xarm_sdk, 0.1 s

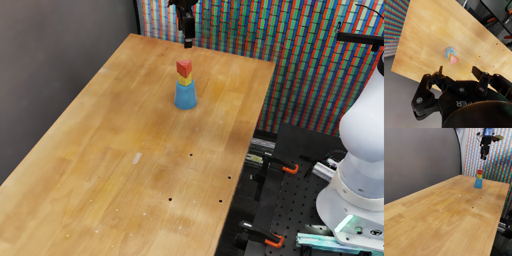R 530 -241 249, 0 0 -100, -56 83 0, 84. Camera 170 562 822, 26 -63 -73, -92 -39 0
arm.set_servo_cartesian([529.6, -241.1, 248.6, 179.9, 0.1, -145.7])
arm.set_gripper_position(846)

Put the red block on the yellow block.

finish()
